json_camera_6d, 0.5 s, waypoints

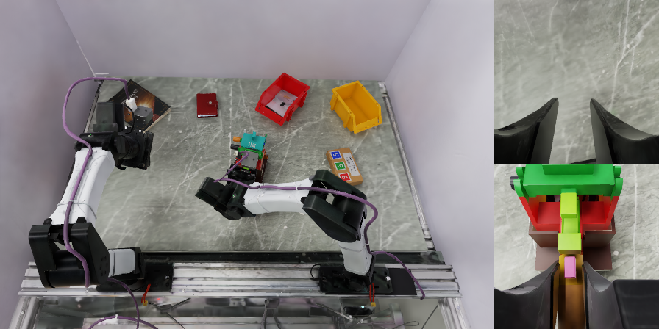R -7 42 1015, 20 -56 81, 97 22 -10, 24. L -301 -13 936, 11 -3 99, 97 22 -10, 37. Camera 953, 3 -52 -85
{"right": {"position": [-0.007, 0.042, 1.015], "rotation": [0.121, -0.802, -0.584, 0.972, 0.217, -0.095], "gripper": 0.024}, "left": {"position": [-0.301, -0.013, 0.936], "rotation": [0.217, -0.974, -0.058, 0.969, 0.223, -0.103], "gripper": 0.037}}

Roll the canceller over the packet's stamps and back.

{"right": {"position": [-0.006, 0.025, 0.987], "rotation": [0.124, -0.807, -0.577, 0.971, 0.218, -0.096], "gripper": 0.000}, "left": {"position": [-0.300, -0.014, 0.936], "rotation": [0.225, -0.972, -0.064, 0.968, 0.230, -0.103], "gripper": 0.038}}
